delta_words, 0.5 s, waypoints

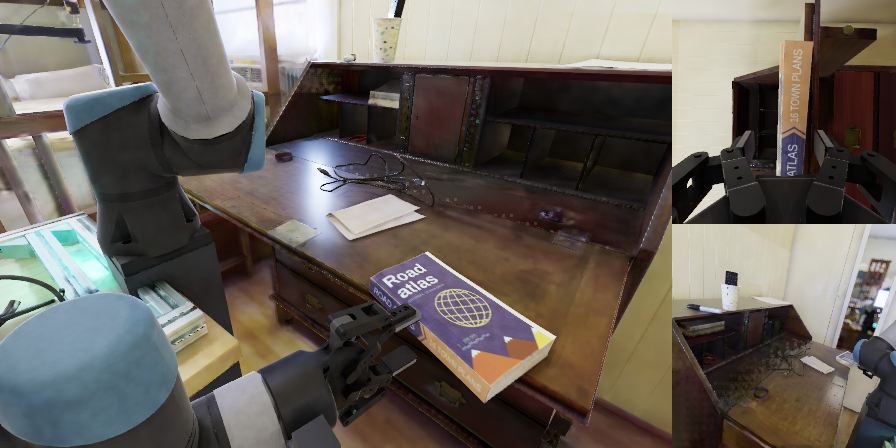R 73 281 259, 85 -2 53, 3 100 -2, 55. Camera 285, 0 47 88, 100 0 0

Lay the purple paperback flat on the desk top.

R right 22 down 4 away 12 tipaway 3 cw 1 tipright 1 close 43
